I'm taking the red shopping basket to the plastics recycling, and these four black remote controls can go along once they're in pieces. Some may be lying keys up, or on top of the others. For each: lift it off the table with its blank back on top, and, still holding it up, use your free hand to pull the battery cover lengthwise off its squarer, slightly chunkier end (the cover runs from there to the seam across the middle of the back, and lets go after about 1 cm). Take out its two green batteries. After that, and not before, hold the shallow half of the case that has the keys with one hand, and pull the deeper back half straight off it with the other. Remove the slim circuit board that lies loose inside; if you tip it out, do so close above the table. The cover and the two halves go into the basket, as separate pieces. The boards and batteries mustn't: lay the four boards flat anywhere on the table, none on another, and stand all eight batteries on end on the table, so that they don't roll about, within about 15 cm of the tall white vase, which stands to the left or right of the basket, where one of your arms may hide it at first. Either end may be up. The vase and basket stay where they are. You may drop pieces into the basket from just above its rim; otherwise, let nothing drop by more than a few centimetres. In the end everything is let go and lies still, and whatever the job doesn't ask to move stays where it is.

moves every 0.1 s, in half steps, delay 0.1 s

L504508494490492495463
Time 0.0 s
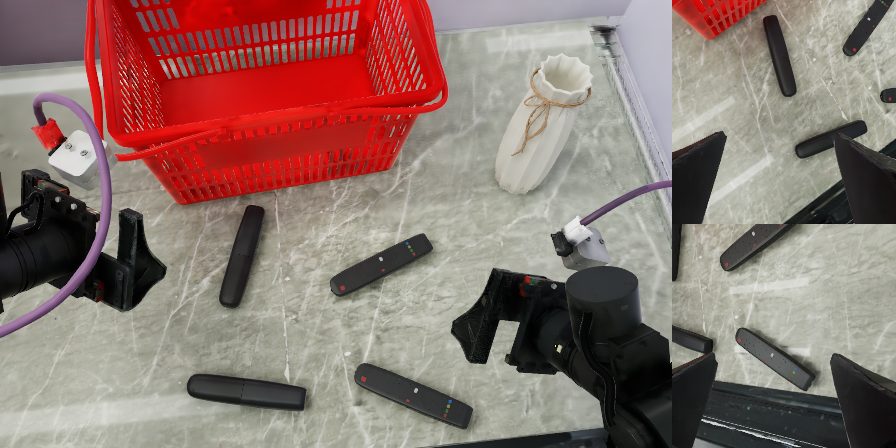C564 R548681304467569565591541503092 L447662321545566560587484454093

L509518488481486491463
L515534481463472482473
L524546473451464475500
L528556468442454473500
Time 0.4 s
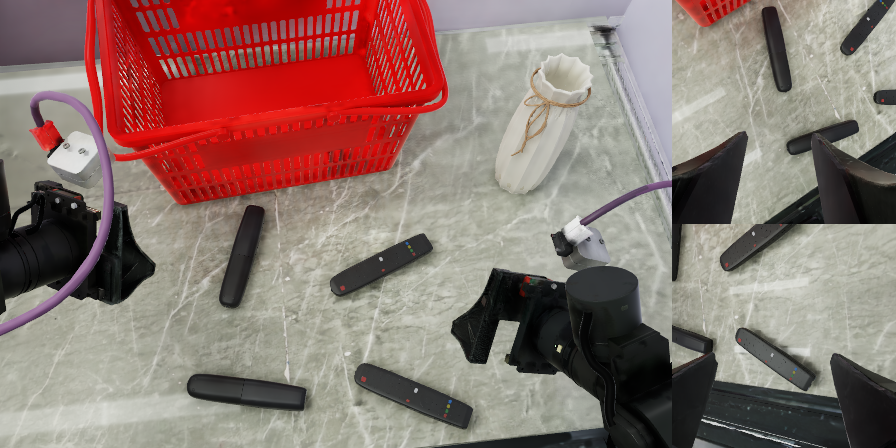C564 R548681304467569565591541503092 L448664319543569558589476462056

L530560462438450472500
L530560460437444474500
L528558460437442478500
L528558460439438482500
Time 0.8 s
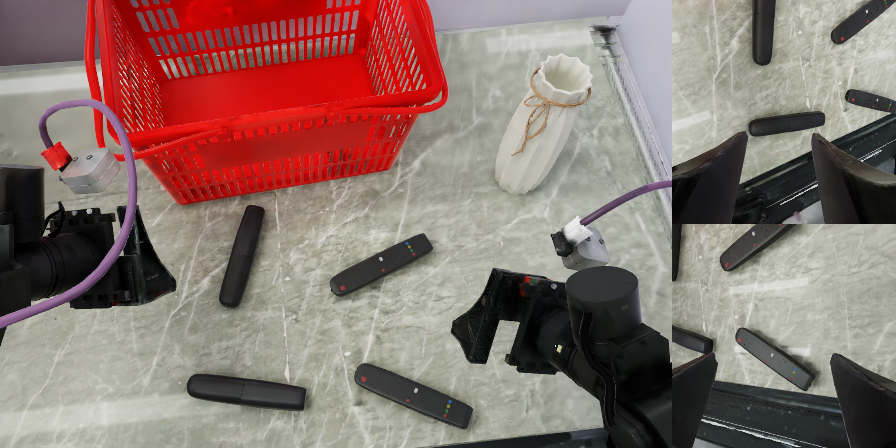C564 R548681304467569565591541503092 L452672315540579546591458492056

L528558462441436484500
L528560460441432488500
L526560461442430493500
L526560461444428499500
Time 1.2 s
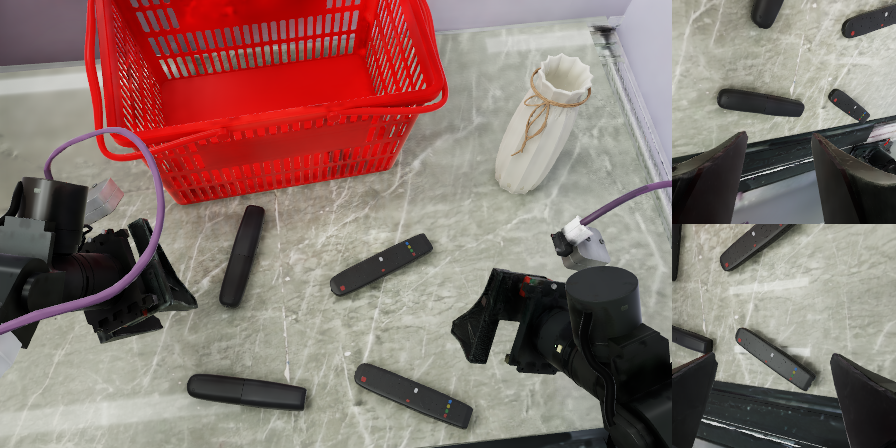C564 R548681304467569565591541503092 L456681309535588533584455530056

L524560461446426501500
L524562459449422507500
L522562459451420511500
L522564459455418515500
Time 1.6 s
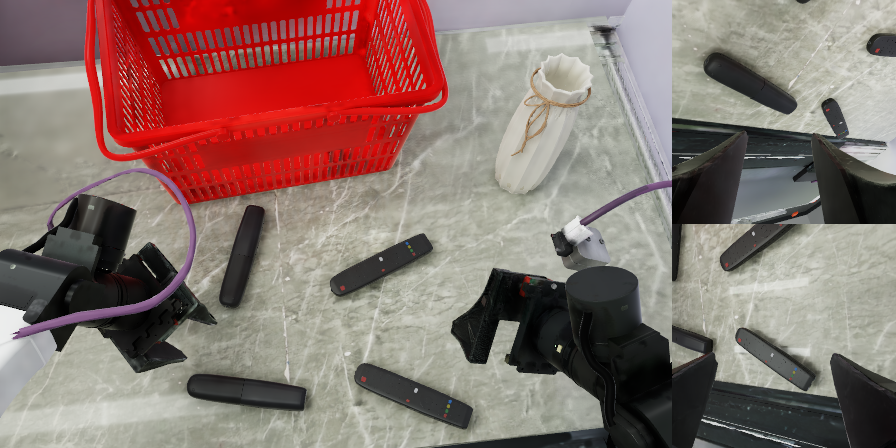C564 R548681304467569565591541503092 L461690303526595520569468565056

L520564461459418520500
L516564463465418522500
L514562463468418526500
L508566468475428525500
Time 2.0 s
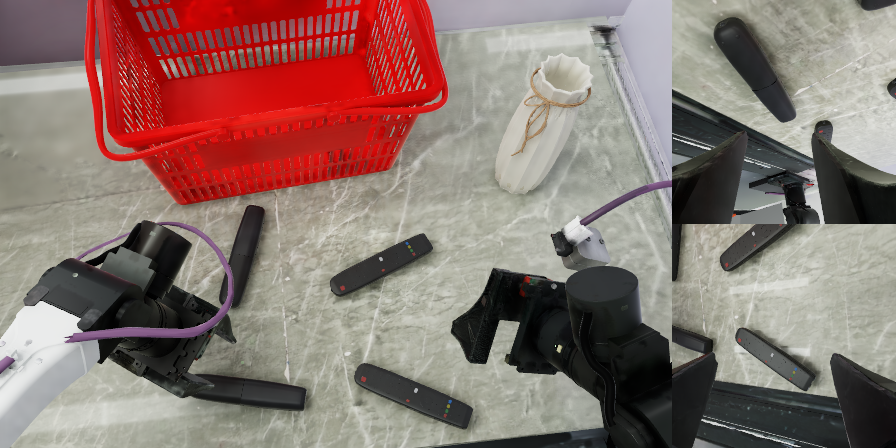C564 R548681304467569565591541503092 L466699298514599508544487589056

L504568474479436525500
L495564484485454519500
L494556496493470514500
L496534502500484508500
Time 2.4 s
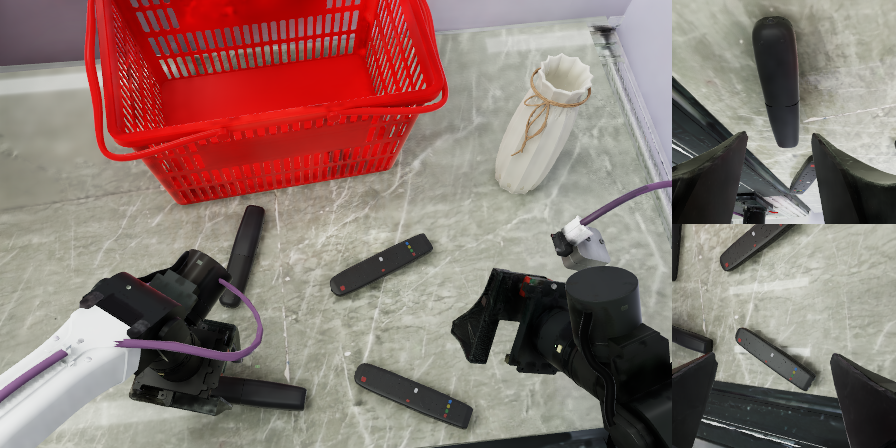C564 R548681304467569565591541503092 L467708293503600498520501598056

L496518502502492504500
L498508502
L496506498
L494506496
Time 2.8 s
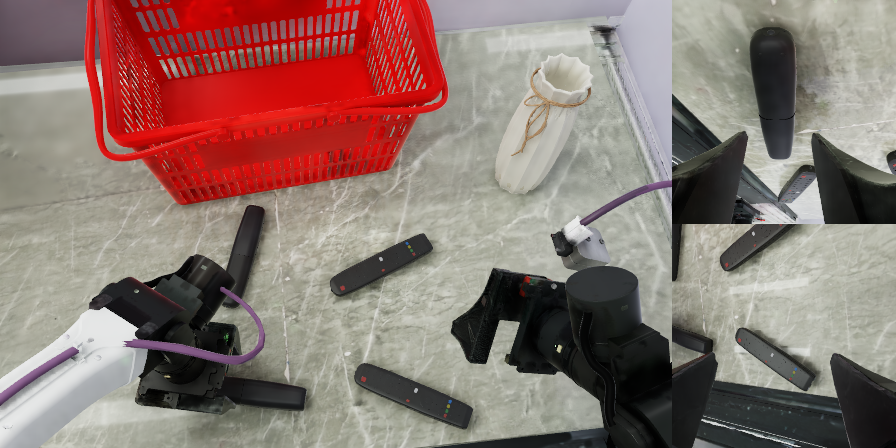C564 R548681304467569565591541503092 L467711294503600499515500599056

L492506494
L494504494
L494504494
L496502494
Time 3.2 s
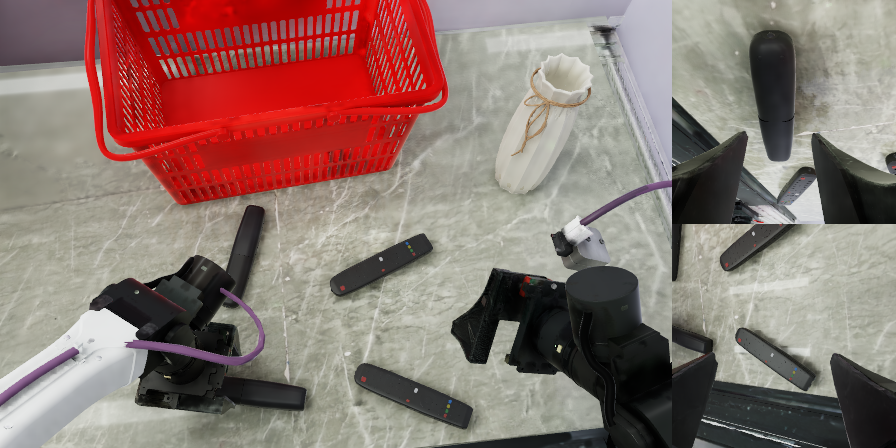C564 R548681304467569565591541503092 L467711294502600500515500599056

L496502494
L498502494
L498500496
L498500496
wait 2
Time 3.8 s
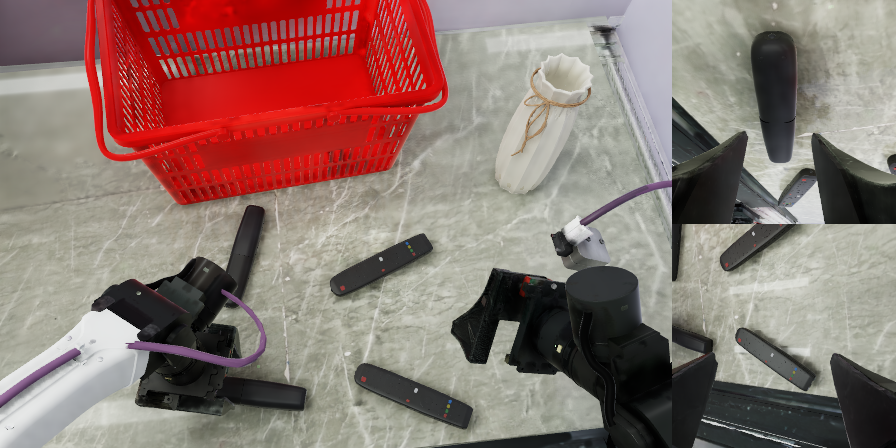C564 R548681304467569565591541503092 L467712294501600500515500599056

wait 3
L500512500
L502524500
L502538500
L506542506
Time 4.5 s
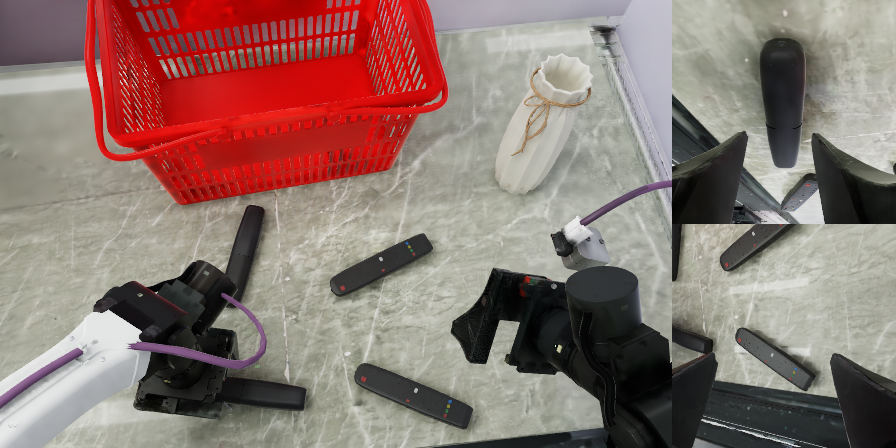C564 R548681304467569565591541503092 L466714292499600497515503599056

L509534513506500496500
L513526517508500494500
L513514517508500494500
L513506517508500496500
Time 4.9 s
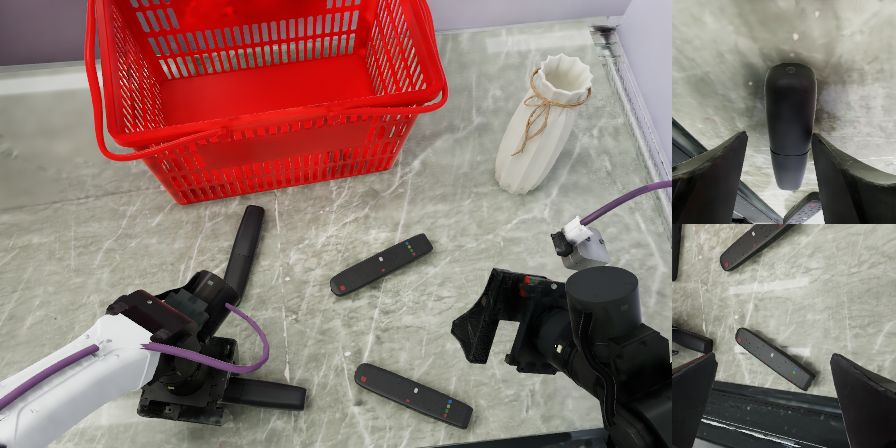C564 R548681304467569565591541503092 L465719291499600496515504599056

L511500513506500496500
L509500511506500496500
L507498510506500496500
L507498510
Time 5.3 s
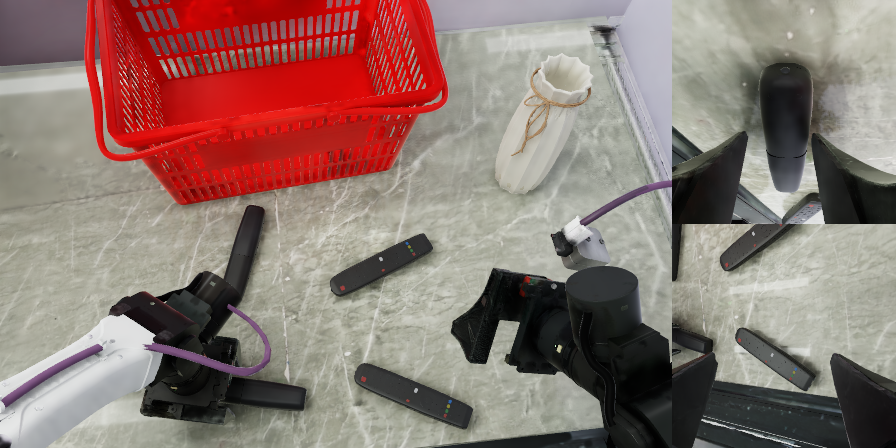C564 R548681304467569565591541503092 L466720292499600497515503599056

L506498508
L504498506
L502498504
hold
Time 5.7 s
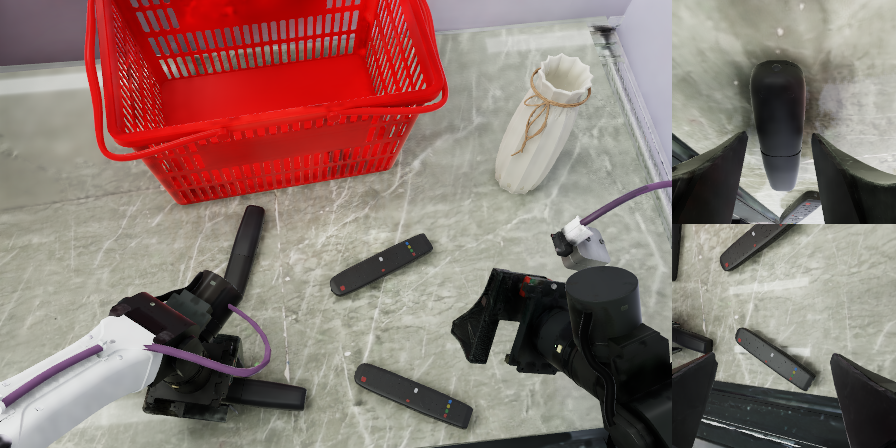C564 R548681304467569565591541503092 L467720293500600499515501599056

hold
L500498500500500500460
L500498500500500500460
L500498500500500500460
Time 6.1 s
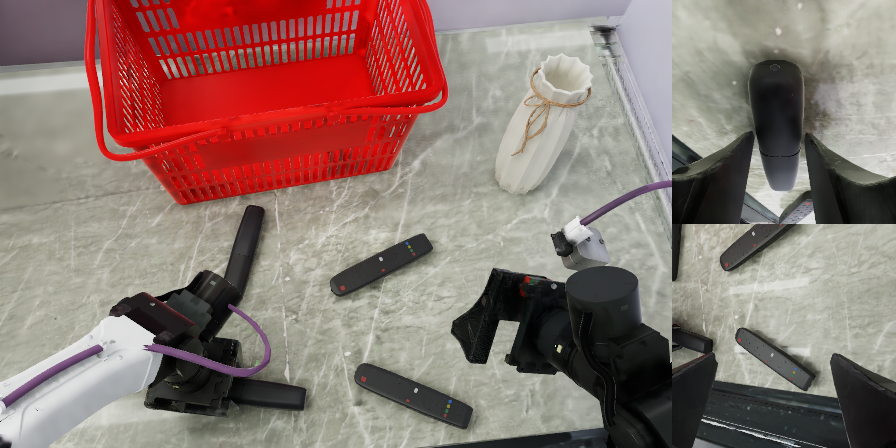C564 R548681304467569565591541503092 L467720293500600499515501599039

L500498500500500500469
L500498500500500500469
L500498500500500500469
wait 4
R480504501506488500461 L500480500
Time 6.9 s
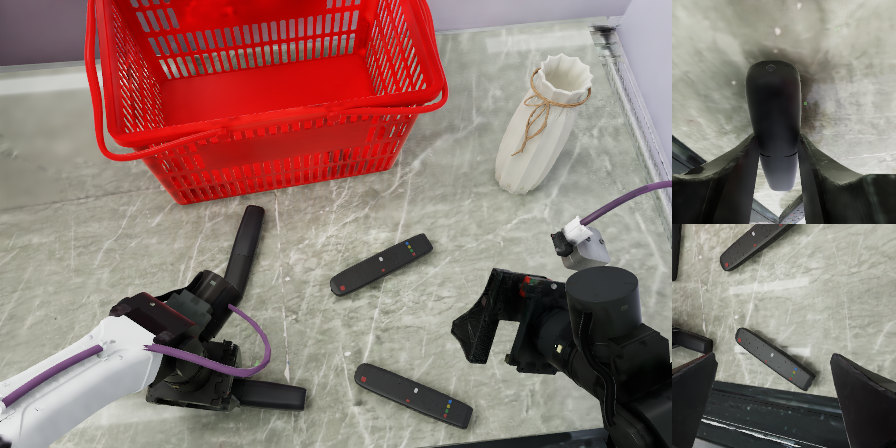C564 R548681304467569565591541503092 L467720293501600499515501599033

R460506500512478501461 L500460500
R426510502524458501471 L500426504
R398508502534442504500 L505396510
R379504509544432507500 L504406540502506498490
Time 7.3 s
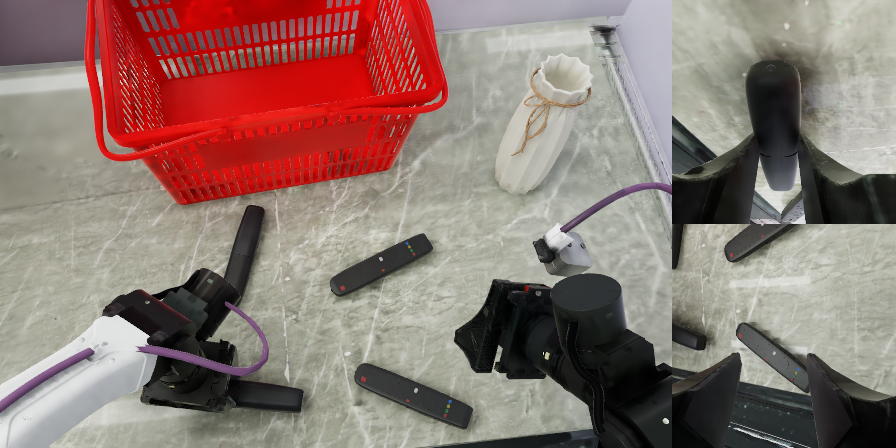C564 R543685303461568563591540513053 L466715293500600499515501599033

R373498513550428509500 L498430560500512500490
R369490516555428511500 L490466566496516502490
R367482516561428514500 L486490567494518504490
R365478516565428518500 L489498553494518504490
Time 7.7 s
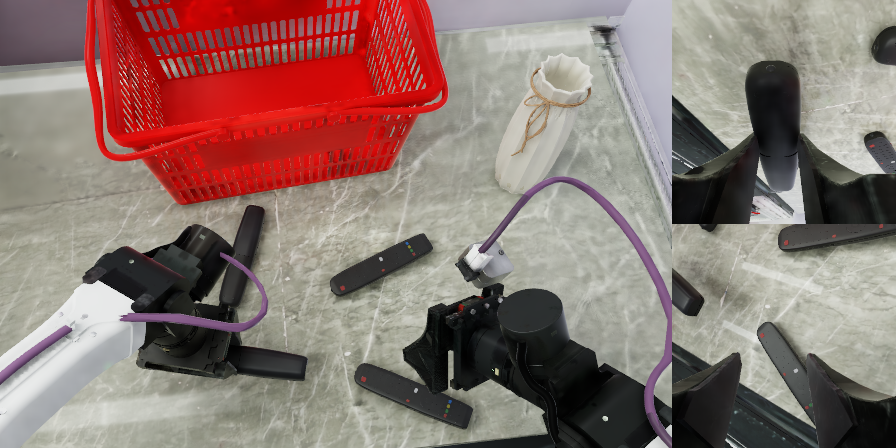C564 R526690302441559555580536547053 L468704302501600502518498598033

R365474514567428520500 L495496546496516502490
R363472512569428522500 L498494530498512500490
R361466508571428524500 L499496520500508498490
R361464506570430528500 L497496512
